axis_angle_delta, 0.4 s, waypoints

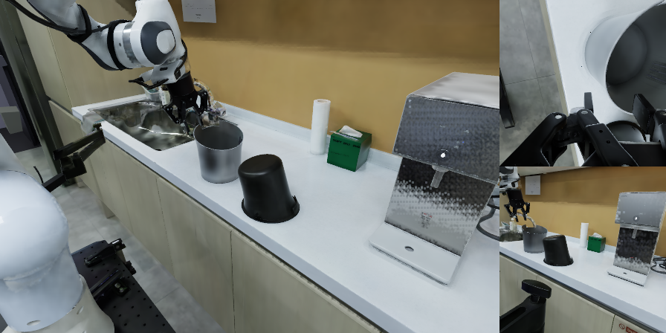R 476 236 212, 23 0 -97, 96 -16 22, 45. Camera 25 -468 520, 61 63 -48, 71 -70 0

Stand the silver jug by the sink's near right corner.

position: 0.3 1.4 0.1; rotation: -0.67 0.53 0.52 3.1; gripper: 4.5
